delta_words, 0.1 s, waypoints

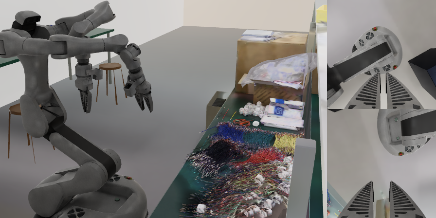R -87 689 1895, 21 93 31, -82 0 57, 44. L -387 675 1837, 0 100 0, 64 1 -77, 14. Base. Camera 797, 0 34 94, 100 0 0

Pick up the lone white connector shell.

R left 1 down 1 open 1 L tipaway 0 open 1 B509503500
